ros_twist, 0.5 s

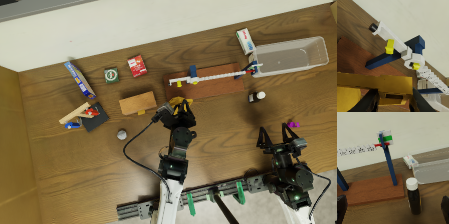R 244 -253 197, 100 -4 -8, -6 -97 -23, 95. L 408 70 229, 85 -30 -43, 11 -70 71, 26. Camera 330 135 935, 9 -1 -100, -22 -97 -1

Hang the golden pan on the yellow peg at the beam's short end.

right_twist: {linear: {x: 0.000, y: 0.000, z: 0.000}, angular: {x: 0.00, y: 0.00, z: 0.00}}
right_gripper: {position: 0.095}
left_twist: {linear: {x: 0.038, y: -0.004, z: -0.074}, angular: {x: 0.00, y: -0.01, z: 0.00}}
left_gripper: {position: 0.000}
